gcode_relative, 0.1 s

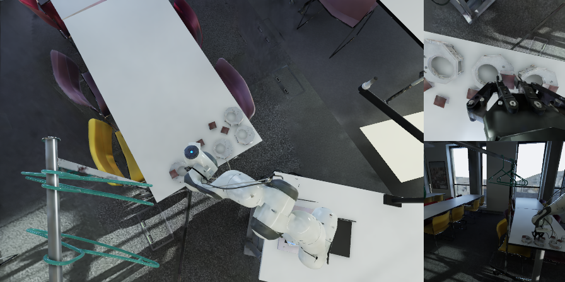R 612 -232 54, 0 1 -100, 58 82 1, 34. Camera 469 -36 1442, 6 -25 -97, -98 -22 0

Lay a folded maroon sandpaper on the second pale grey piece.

G91 G1 X0.0 Y0.0 Z0.0 A0.0 B0.0 C0.0 S0.0
